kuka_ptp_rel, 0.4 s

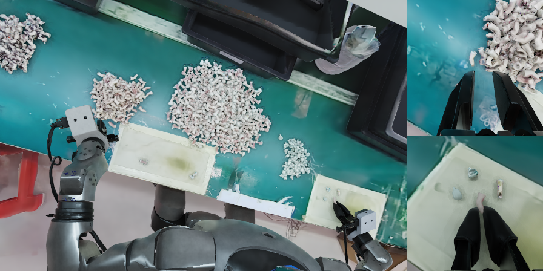R joints 24 -50 -23 36 24 -21 66, 113 -369 14, 61 36 -71, 51 -86 -1, 5. L joints 33 57 29 -11 -88 39 24, 154 375 41, 47 26 -84, 53 -85 3, 19. Camera 162 241 735, 6 -20 -98, 27 -94 20

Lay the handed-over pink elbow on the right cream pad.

R: PTP_REL {A1 -0.94, A2 0.25, A3 0.40, A4 1.26, A5 -0.47, A6 -0.70, A7 0.08}
R: GRIP(1.8)
L: PTP_REL {A1 -1.55, A2 -0.15, A3 -0.37, A4 2.12, A5 -0.07, A6 -0.37, A7 0.62}
L: GRIP(20.2)
